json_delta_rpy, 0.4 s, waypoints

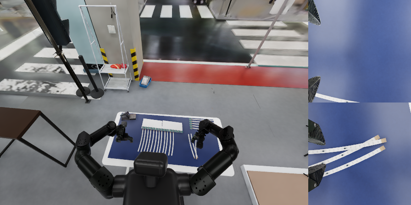R 410 -418 48, 1 1 -100, 33 94 1, 39. L 424 258 61, 0 0 -100, -5 -100 0, 95. Camera -124 -23 1308, 65 0 -76, -2 -100 -2

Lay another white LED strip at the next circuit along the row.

{"right": {"position": {"x": 1.3, "y": -9.4, "z": -2.5}, "rotation": {"roll": -0.5, "pitch": 0.5, "yaw": 5.3}, "grip": 0.42}, "left": {"position": {"x": 0.0, "y": 0.1, "z": 0.1}}}
